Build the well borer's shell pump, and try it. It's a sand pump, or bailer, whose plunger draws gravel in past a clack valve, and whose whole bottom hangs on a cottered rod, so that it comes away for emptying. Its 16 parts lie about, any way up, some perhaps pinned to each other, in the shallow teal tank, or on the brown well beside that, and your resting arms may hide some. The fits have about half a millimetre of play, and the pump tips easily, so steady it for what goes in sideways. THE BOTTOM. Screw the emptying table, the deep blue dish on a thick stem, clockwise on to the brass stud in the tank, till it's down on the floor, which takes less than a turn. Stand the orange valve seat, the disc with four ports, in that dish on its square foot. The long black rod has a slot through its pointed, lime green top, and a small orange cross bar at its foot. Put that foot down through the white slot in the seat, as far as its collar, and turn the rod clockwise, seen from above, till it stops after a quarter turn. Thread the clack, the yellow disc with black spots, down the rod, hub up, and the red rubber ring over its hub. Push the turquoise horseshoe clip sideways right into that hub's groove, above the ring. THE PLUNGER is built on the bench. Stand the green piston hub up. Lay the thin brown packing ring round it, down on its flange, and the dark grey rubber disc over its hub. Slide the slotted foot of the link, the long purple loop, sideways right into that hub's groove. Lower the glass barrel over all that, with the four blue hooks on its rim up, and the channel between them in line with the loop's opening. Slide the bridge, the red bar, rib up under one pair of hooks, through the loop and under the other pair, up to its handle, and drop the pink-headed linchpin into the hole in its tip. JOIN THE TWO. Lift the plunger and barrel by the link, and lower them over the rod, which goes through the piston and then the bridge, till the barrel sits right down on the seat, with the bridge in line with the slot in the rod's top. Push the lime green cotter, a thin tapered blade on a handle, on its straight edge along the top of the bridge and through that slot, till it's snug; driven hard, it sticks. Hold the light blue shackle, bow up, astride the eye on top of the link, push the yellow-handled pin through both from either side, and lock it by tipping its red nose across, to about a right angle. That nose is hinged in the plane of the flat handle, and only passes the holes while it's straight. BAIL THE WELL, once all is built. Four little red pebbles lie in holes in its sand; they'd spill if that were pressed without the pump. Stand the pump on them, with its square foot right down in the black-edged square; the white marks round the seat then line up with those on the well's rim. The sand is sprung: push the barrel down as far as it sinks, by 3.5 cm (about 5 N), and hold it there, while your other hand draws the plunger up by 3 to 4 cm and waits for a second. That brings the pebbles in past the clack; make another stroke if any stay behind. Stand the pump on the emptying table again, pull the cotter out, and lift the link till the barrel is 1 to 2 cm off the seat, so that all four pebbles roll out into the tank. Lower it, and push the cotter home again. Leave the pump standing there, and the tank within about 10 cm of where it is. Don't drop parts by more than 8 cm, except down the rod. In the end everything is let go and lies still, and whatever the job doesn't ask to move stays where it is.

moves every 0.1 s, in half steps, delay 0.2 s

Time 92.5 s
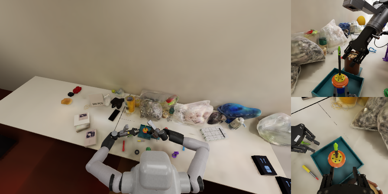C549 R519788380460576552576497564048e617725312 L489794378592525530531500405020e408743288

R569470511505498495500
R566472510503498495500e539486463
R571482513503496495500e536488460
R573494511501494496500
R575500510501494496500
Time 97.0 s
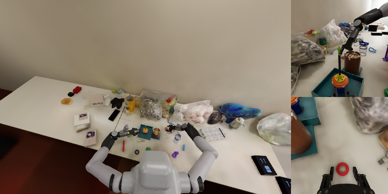C549 R569816396444577532549499587048e624726306 L489794378592525530531500405020e408743288

R498504500500502500482
R502502500500500500489
R502500500500500500495
R502500500498500500495
R502500500498500500495
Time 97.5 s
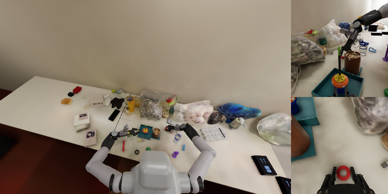C549 R568817397444576533549499587035e622727307 L489794378592525530531500405020e408743288

R502486500500500500505
R502470500
R501444504
R501426506
R499444506
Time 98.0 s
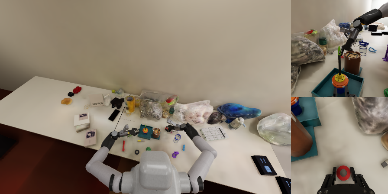C549 R568813396445577531549500587035e623725306 L489794378592525530531500405020e408743288

R499474506
R498494502
R499494504
R499494504
R501494504
R500496502
hold
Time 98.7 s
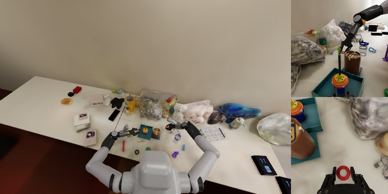C549 R569806397444577532549499587035e626722305 L489794378592525530531500405020e408743288

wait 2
R483482497
R468466493
R445438487502498502500
R432422481505496503500
R422412480505494503500
R422416480504494501500
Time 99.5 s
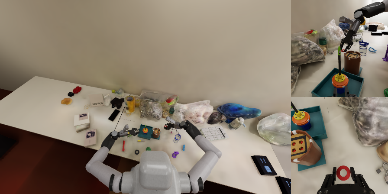C549 R559796394443576532549499587035e627719304 L489794378592525530531500405020e408743288

R416418483504494501500
R412424484502494502500
R404430485502492502500e478506526
R400434486502492502500e469510533
R409452486500494502500
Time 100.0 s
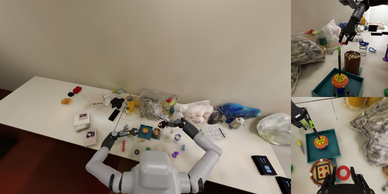C549 R538776390442575531545498589035e626716307 L489794378592525530531500405020e408743288

R421466486500492500500
R429468489500494498500
R454478493
R450482494500494500500
R444486493
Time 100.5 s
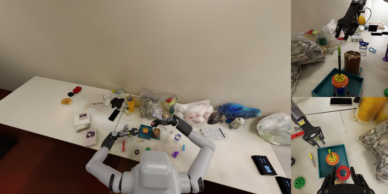C549 R520767387440575528541499591035e618716314 L489794378592525530531500405020e408743288

R440482491500494500500
R452486492
R473492496
R477496498500498498500
R477498498
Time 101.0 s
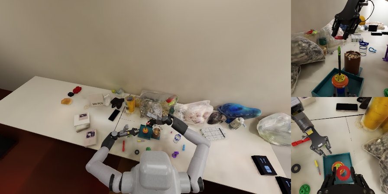C549 R509764385439575526538499592035e612716319 L489794378592525530531500405020e408743288

R473496496500498500500
R479498497
R488500500
R494506499
R498514500
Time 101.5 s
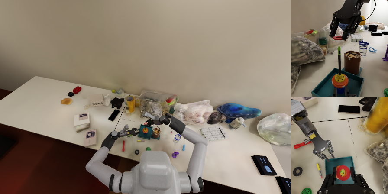C549 R504763385439576525537499593035e609716321 L489794378592525530531500405020e408743288

R500518498
R500522498e498496502
R500518498e498492502
R504508501
R505502503
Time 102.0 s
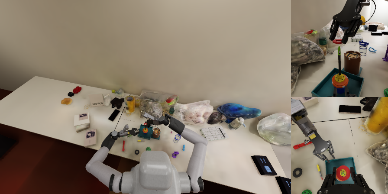C549 R503766385439575525537499593035e609716321 L489794378592525530531500405020e408743288

R504504501
R502504500
R502504500
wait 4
R500512500498498498500
R500522500
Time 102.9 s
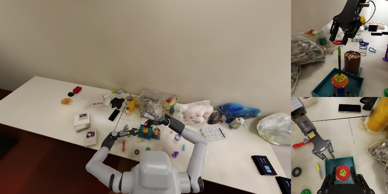C549 R504766385440576525537499593035e609716321 L489794378592525530531500405020e408743288

R498538500
R498552498
R499562496
R499562496
R497560496
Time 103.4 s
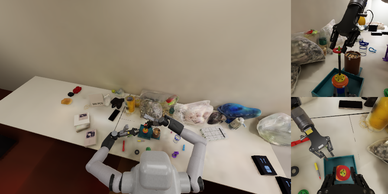C549 R504775385440576524536499593035e608719321 L489794378592525530531500405020e408743288

R497554496
R497540496
R500532498
R498526498
R498524498e497520494
